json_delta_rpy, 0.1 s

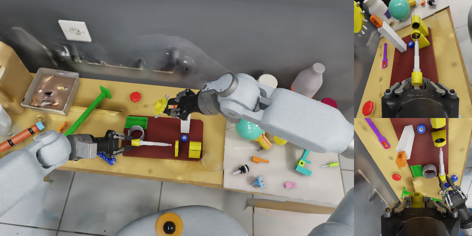R 517 -65 225, 44 54 -71, -83 54 -11, 26. L 487 56 75, 18 -72 -67, -83 25 -50, 24. Camera 84 -4 991, 45 -10 -89, -23 -97 0

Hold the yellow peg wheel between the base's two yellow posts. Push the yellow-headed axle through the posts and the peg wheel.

{"right": {"position": {"x": -9.5, "y": -6.1, "z": -10.3}, "rotation": {"roll": -2.7, "pitch": -0.4, "yaw": 1.0}, "grip": 0.00}, "left": {"grip": 0.00}}
